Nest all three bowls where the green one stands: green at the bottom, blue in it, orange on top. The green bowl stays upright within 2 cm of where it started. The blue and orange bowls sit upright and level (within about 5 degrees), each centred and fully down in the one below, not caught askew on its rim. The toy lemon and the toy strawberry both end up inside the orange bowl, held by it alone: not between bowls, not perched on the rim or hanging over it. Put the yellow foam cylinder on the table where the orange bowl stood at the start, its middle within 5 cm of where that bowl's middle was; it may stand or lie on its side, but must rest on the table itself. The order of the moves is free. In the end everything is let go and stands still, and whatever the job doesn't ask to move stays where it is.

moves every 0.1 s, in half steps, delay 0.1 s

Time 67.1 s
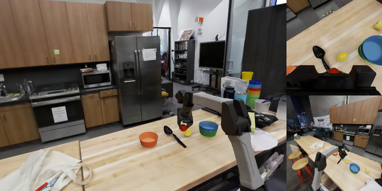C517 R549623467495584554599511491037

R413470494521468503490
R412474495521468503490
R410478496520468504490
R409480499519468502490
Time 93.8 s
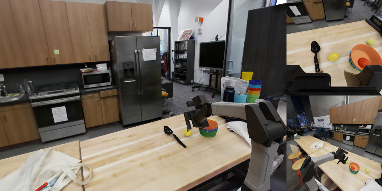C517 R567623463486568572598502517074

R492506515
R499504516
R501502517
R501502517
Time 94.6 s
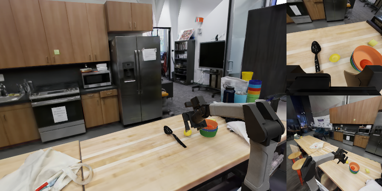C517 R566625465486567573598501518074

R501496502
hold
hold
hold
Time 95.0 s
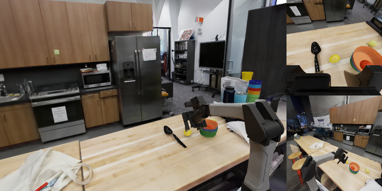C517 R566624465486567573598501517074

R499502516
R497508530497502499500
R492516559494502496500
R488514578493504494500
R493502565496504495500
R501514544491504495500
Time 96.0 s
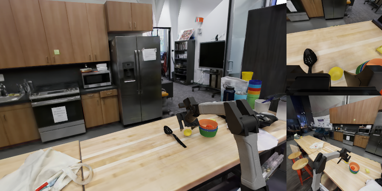C517 R562635481490572569599498516074

R510534498486502498500
R508516498490500498500
R506502499
R506494499
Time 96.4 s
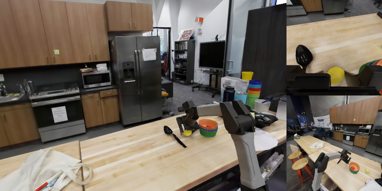C517 R563640481491575566599498516074

R506494499
R505494497
R505496497
R505498496496500500460
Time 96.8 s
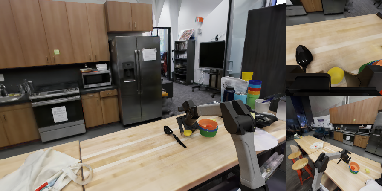C517 R563639481491575566599497516074

R502502495496500500460
R501506493496500502460
R499504494496500502460
R498504496498500501460
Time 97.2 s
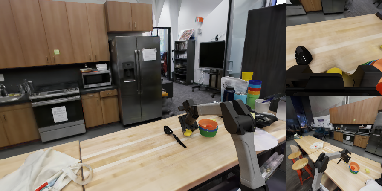C517 R564639481492575566599497515051

R498504496498500501460
R502488495
R505472491
R515436480
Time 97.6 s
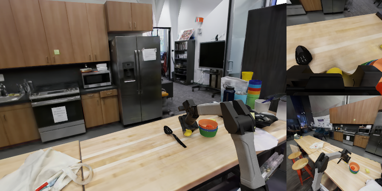C517 R564639481492576565599497515051

R522402472
R531372463
R537348452510498502490
R531354457512498503490
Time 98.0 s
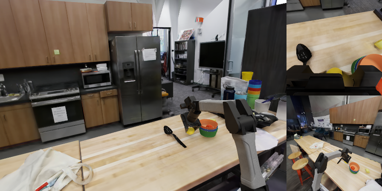C517 R569629476494579561599497514051

R524378462512498503490
R511424473508496503490
R503460479
R499474485
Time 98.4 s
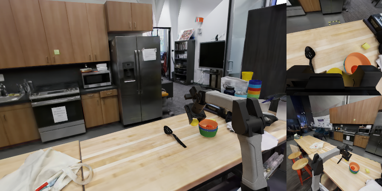C517 R572617473493578563599497514051

R498470492507498501490
R498468496510498502490
R497466499510498502490
R497466499510498502490
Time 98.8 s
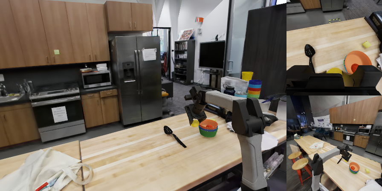C517 R572618472493578562599497515051

R497470499510498502490
R498476501508498503490
R496486502
R497498504
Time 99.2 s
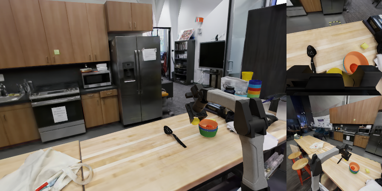C517 R572613471492576565599498515051

R498506505
R498506505
R498504505
R498504505
R498504505
R498504505
R498504505
R500506504
R499506503
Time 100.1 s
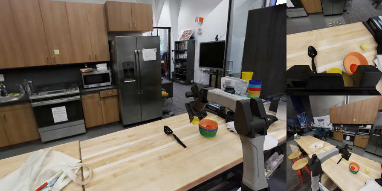C517 R572613472491575565599498516051

R499506503
R500508500
R500508500
R500508500
R500508500
R510508507499506503490
R519506513500510504490
R542506529503518512490
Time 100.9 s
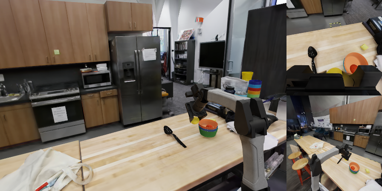C517 R572612472491575566599498515050

R559506541507526519490
R571506553509534524490
R572508555511536528490
R549512543507528523490
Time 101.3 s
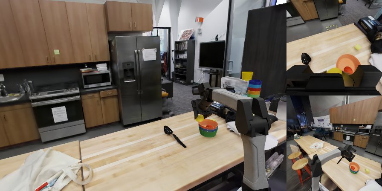C517 R584611479495570571600506501050

R546512542507526525490
R548512546508528527490
R535510537507522523490
R538512535508522521490
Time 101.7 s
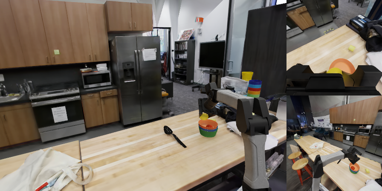C517 R591612485498567574598515490050

R536512534508522521490
R528520531507518519490
R524534524503516516490
R513550514499512512490
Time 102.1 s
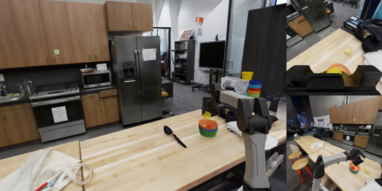C517 R598613490500563578595523481050

R503558507498508510490
R498554505499504507490
R498550505501504506490
R500540504500504504490
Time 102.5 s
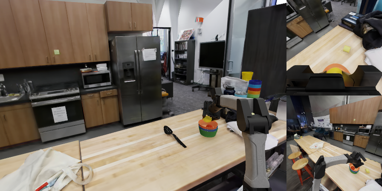C517 R598621490500564577595525479050

R501534506502504504490
R501530506502504504490
R500534504
R501528502500504504490
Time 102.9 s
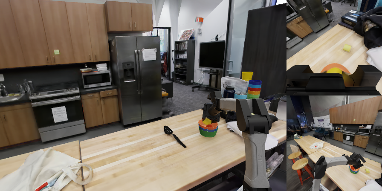C517 R598625491500563578595525479050

R501520502498504505490
R501514502498504505490
R500512500498504505490
R500512500497504504517
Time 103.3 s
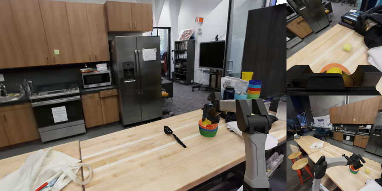C517 R598626491500562578595525480050

R500514500497504504517
R502514499497504504516
R501512497
R503508496
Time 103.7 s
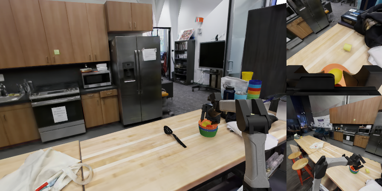C517 R598627491500563578594527478065

R501504497
R503506496
R503506496
R503488496
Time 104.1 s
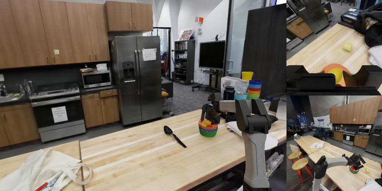C517 R598627491500562578594527478065

R500472496
R500444496
R501414497
R506414504500504496500
R513434505498508492500
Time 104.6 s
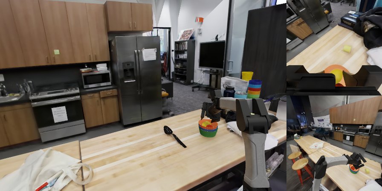C517 R598617493500561580594528478065

R526480508493516486500
R537512513490524478500
R549528524492532473500
R553524528495536469500
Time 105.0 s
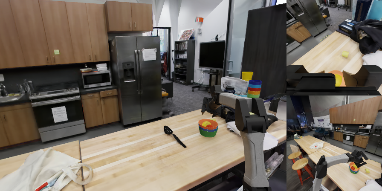C517 R604618496511561578593521470065

R541506527500532471500
R533488529506528475500
R529474528510524478500
R526468532512520479500
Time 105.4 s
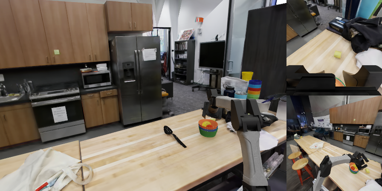C517 R610625499528563572590509457065

R522466532513518481500
R515468528512514483500
R507468525511510486500
R506466526512508488500
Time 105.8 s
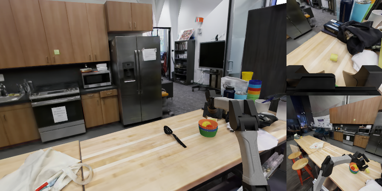C517 R613626501538560570587503450065

R506466526512508488500
R506466528512510488500
R503466525510508489500
R499464521511504490500
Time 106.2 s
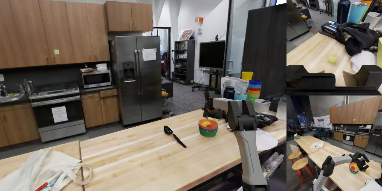C517 R615627503542558569585501447065

R494464516510502493500
R493462514510502493500
R493464512508500494500
R491464513509500496500
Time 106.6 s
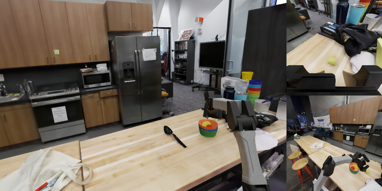C517 R616626504545557569584500446065

R493468512507500497500
R495478509505500497500
R501490502
R504502498
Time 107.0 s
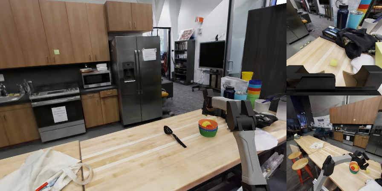C517 R615622506545553572584501446065

R503504496
R501504497
R501504497
R501504497
R501504497
R501504497
R501504497
R501504497
R501504497
R501504497
R501504497
R501504497
R501504497
R501504497
R501504497
R501504497
R510512513
R516518525
R527530549500500500500
R538534566502502499500
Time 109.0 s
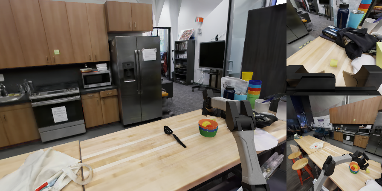C517 R615625508546554571584499446065

R540524561
R533526551
R525530544502498504500
R511534532501498506500
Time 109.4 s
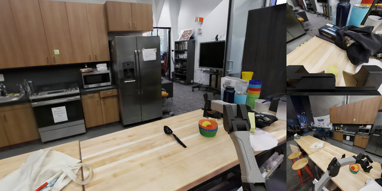C517 R622633516548554569583498444065

R501540522499496507500
R497538508497496508500
R496532506497498508500
R496524506499498507500
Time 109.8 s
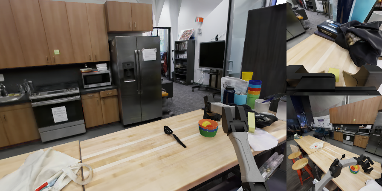C517 R622638518547556568583498444065

R499522507499498507500
R499514507501498506500
R501506506503500505500
R501504506503500505500
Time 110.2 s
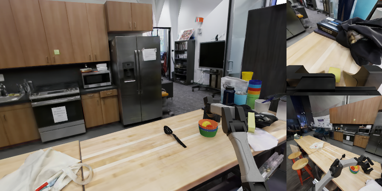C517 R622640518546557568583498445065

R501504506503500505500
R500504504
R500502504
R500502504502500504460
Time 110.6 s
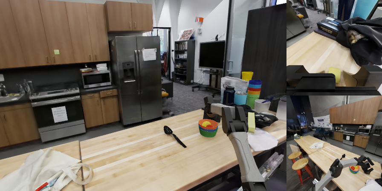C517 R622640518545558568584499445065

R500502504501500502460
R501500502500502500460
R504500498500502500470
R505500496499502498475
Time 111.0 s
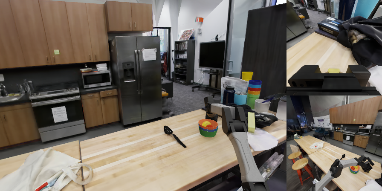C517 R622641519544558569584501446026

R505500496499502498475
R503500496499502498475
R504486498501502497490
R505472502503502496490
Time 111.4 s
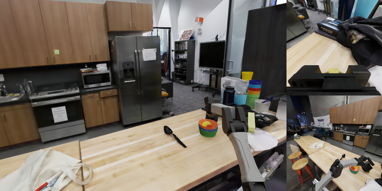C517 R622640519544558569584501445026

R507448506508502494490
R508426507511500490490
R497416495511500490490
R486406480509500491490
R463392453509500491490
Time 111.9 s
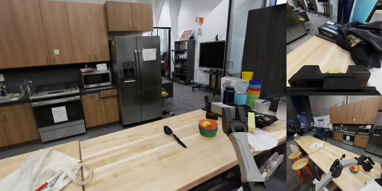C517 R623637520546555570583501444026

R443372430509500491490
R445378440512498492490
R434374445514496493490
R438388438514498496490
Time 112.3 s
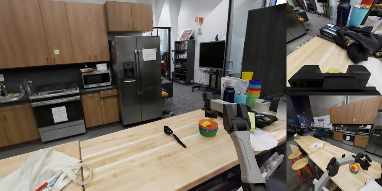C517 R616626512547553571584499445026

R451412439509500496490
R457422447508502498490
R471434463508502498490
R484450470
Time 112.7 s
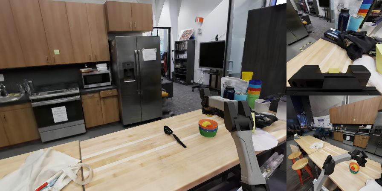C517 R610619507547550572584500445026

R491460471
R490462474
R491460476
R489456476
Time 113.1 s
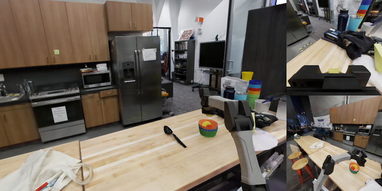C517 R611619506548551571583499444026

R489458481
R490464487
R493480494
hold
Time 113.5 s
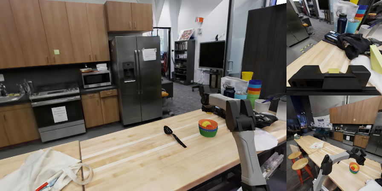C517 R609612504548548574583501445026

R503514501
R503516501
R502512504
R502512504
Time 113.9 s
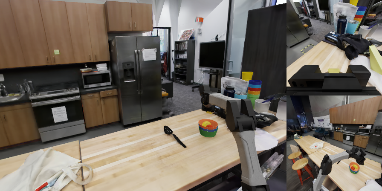C517 R609612504548548573583501445026

R502510504
R502510504
R502510504
R502510504
R502508504
R502508504
R502508504
R501508502
R499506503
R499504503
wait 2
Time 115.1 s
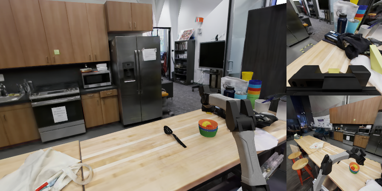C517 R609614504548549573583500445026

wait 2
R482494495500494500490
R466490489500488500490
R442488481500480500490
R416482471498470501490
R409464470503468501490
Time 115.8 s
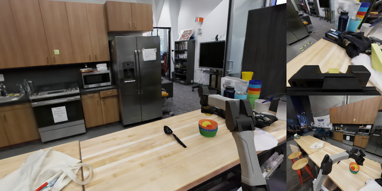C517 R604619502545553572586497448026

R404438470509464500490
R407428466512464501490
R408432464512464501490
R428442474512470501490
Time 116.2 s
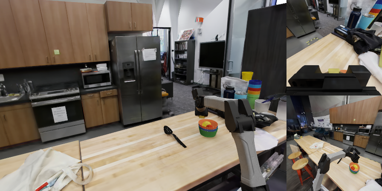C517 R590617497533554577592497462026

R426452475510470502490
R420454476510468502490
R409454470510464502490
R423450477512468503490
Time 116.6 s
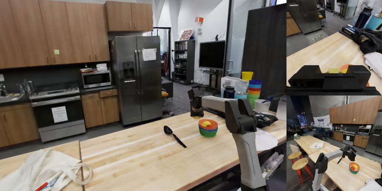C517 R579618493523557579596496474026

R422448475512468503490
R420448476513468505490
R411452471513464505490
R422452475513470505490
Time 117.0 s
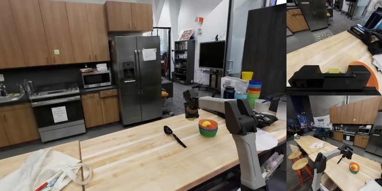C517 R568618489512558581599497487026

R420454476513468505490
R420454476513468505490
R411458471513464505490
R426456475513470505490
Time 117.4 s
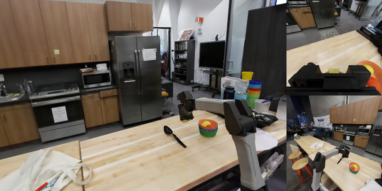C517 R557619485502559580600497500026

R422458475514470507490
R419458474514468507490
R410464469514466507490
R426460475514470507490
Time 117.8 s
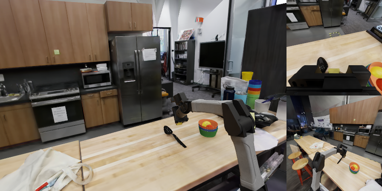C517 R546621481491560579599497513026

R422462475514468507490
R420464476512468507490
R409470472512464507490
R423472477512470507490
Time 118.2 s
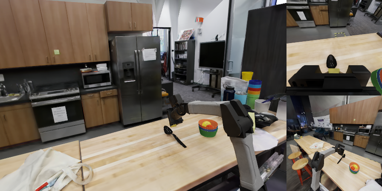C517 R535621477481560578597498525026

R420480476510468507490
R418488476509468505490
R408496474507466506490
R421496482507470506490
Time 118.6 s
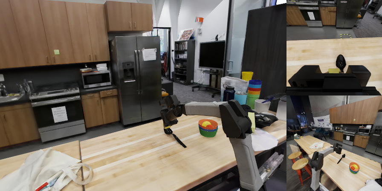C517 R525621473470559575593499537025

R416502482506468504490
R412498482507468506490
R400494480508466507490
R390494478509462509490
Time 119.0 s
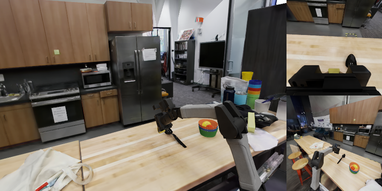C517 R514627468462562568587500549026

R390498478509462509490
R411494484511468508490
R432502492511476508490
R446510499511480510490
